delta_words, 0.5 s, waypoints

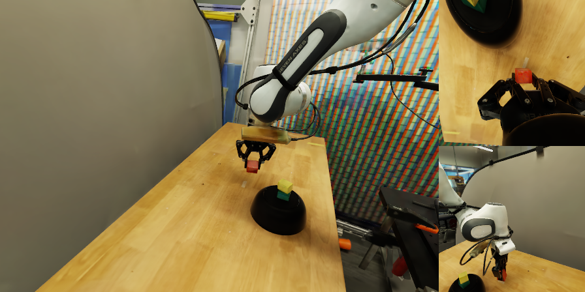R 132 389 619, -4 100 1, -99 -4 10, 40. Camera 463, 1 45 89, 100 -3 0

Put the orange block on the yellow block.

R right 14 up 7 near 5 tipnear 1 tipright 2 close 40
